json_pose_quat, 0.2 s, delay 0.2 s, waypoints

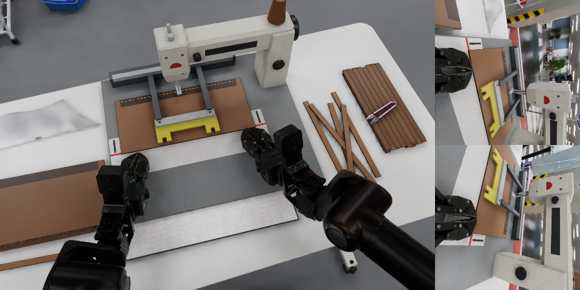R 578 -68 35, 88 25 -40, 27 -96 0, 0. L 575 201 29, 88 -23 -41, -25 -97 0, 0. Camera 148 106 834, 46 -11 -88, -23 -97 0
{"right": {"position": [0.578, -0.068, 0.035], "rotation": [0.075, -0.829, -0.112, -0.542], "gripper": 0.000}, "left": {"position": [0.575, 0.201, 0.029], "rotation": [0.069, 0.832, -0.108, 0.540], "gripper": 0.000}}

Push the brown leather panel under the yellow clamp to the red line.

{"right": {"position": [0.578, -0.068, 0.029], "rotation": [0.076, -0.831, -0.118, -0.538]}, "left": {"position": [0.577, 0.201, 0.027], "rotation": [0.067, 0.833, -0.104, 0.539]}}
